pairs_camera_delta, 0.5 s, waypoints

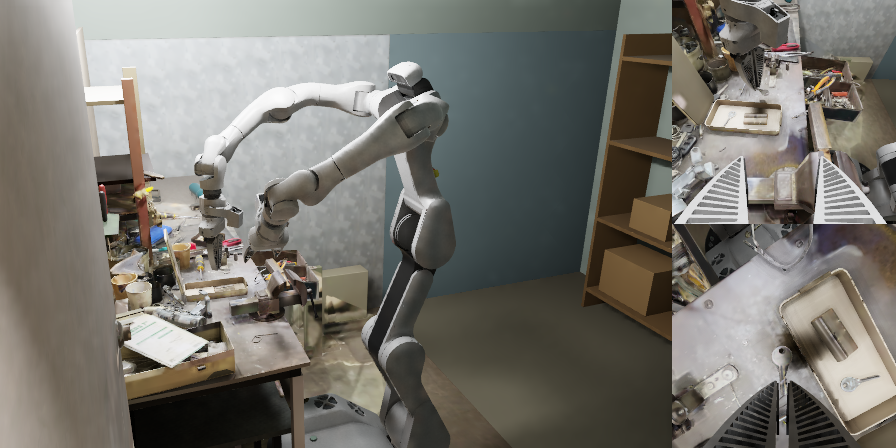R -392 136 1975, -3 94 35, -24 33 -91, 9. L -214 90 1706, -25 45 86, 93 -13 34, 75. Base. Camera 863, 0 -94 -34

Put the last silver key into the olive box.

R: position x=-3 y=+2 z=-12 rotation rx=-2.5 ry=+11.1 rz=+3.2 grip=-5 | L: position x=+0 y=+0 z=+0 rotation rx=+0.0 ry=+0.0 rz=-0.1 grip=+1 | base forward=+0 left=+0 turn_left=+0.0
